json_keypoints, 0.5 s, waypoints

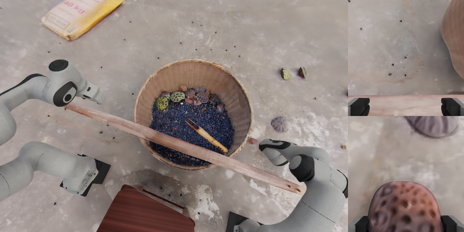R 601 -667 44, 30 -7 -95, 12 -99 11, 68. L 337 517 513, 2 1 -100, -1 -100 -1, 78. Camera 67 -46 1310, 38 13 -92, 33 -94 0
{"right": {"points": [564.4, -659.2, 158.0, 595.8, -624.2, 39.3, 606.0, -710.6, 48.7]}, "left": {"points": [334.7, 515.4, 633.3, 336.6, 468.1, 512.6, 337.4, 566.1, 514.1]}}

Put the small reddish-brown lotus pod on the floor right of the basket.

{"right": {"points": [566.9, -658.0, 146.4, 598.8, -623.6, 28.3, 610.6, -705.9, 37.2]}}
